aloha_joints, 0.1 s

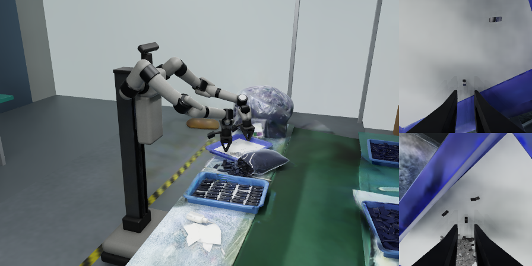R joints -46 -11 -63 -53 -66 -54 -65, 406 134 35, 0 -1 -100, -33 94 -1, 18. L joints -30 44 -24 -71 -66 -52 -59, 492 350 35, 10 7 -99, -54 84 1, 17. Camera 906 -1720 836, -32 88 -34, 94 34 0
[-0.531, 0.774, -0.418, -1.235, -1.143, -0.914, -1.023, 0.19, -0.798, -0.185, -1.099, -0.922, -1.160, -0.936, -1.131, 0.19]

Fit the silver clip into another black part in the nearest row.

[-0.522, 0.784, -0.419, -1.253, -1.140, -0.901, -1.018, 0.21, -0.794, -0.183, -1.101, -0.924, -1.167, -0.937, -1.125, 0.21]
